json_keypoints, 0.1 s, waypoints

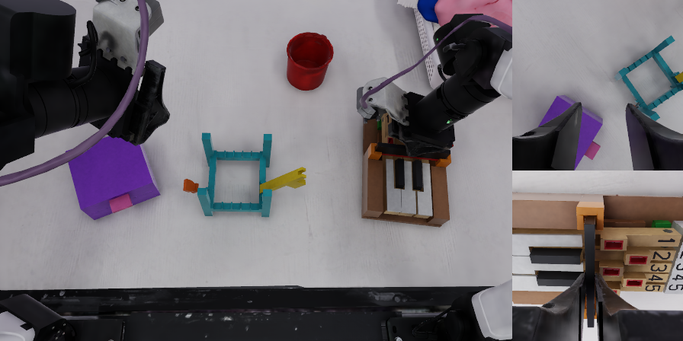R 306 -270 80, 1 31 -95, 99 -12 -3, 8. L 290 141 245, 63 -44 -63, -57 -82 0, 44. Camera -3 6 699, 40 -1 -92, -1 -100 1
{"right": {"points": [304.5, -307.4, 194.1, 292.4, -268.4, 80.4, 320.0, -271.9, 79.7]}, "left": {"points": [214.1, 194.3, 320.6, 272.1, 114.9, 244.7, 308.5, 167.2, 244.6]}}

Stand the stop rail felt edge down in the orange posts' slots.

{"right": {"points": [302.3, -307.2, 189.6, 297.0, -268.8, 75.6, 316.8, -271.3, 75.6]}, "left": {"points": [213.7, 194.2, 320.4, 271.9, 114.6, 244.7, 308.3, 167.9, 244.1]}}
